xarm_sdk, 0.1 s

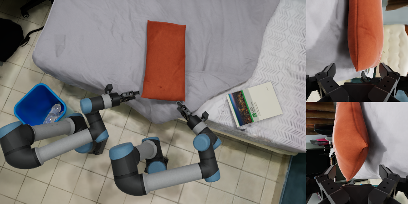R 400 -238 578, 51 82 -26, -14 -22 -97, 85. L 378 3 588, 54 -75 -37, 22 -30 93, 85. Camera 194 -158 1804, 14 5 -99, 32 -95 0
right.set_servo_cartesian([399.7, -238.1, 577.7, -105.0, 0.2, -32.0])
right.set_gripper_position(849)
left.set_servo_cartesian([378.4, 2.9, 588.5, 111.8, -0.2, 35.8])
left.set_gripper_position(846)

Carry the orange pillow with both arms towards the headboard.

right.set_servo_cartesian([402.2, -233.1, 576.7, -105.0, 0.3, -32.0])
right.set_gripper_position(850)
left.set_servo_cartesian([384.5, -6.5, 585.9, 111.9, -0.1, 35.8])
left.set_gripper_position(850)
